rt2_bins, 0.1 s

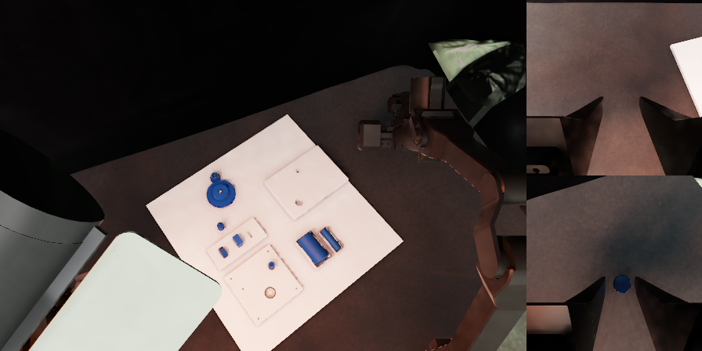R 457 -428 34, 48 -19 -85, -36 -93 0, 33. L 358 260 110, 52 0 -85, 0 -100 1, 42. Camera 151 -6 778, 39 -14 -91, -36 -93 -1

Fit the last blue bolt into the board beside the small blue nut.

0 128 128 128 128 128 128 233 128 128 128 128 128 128 129
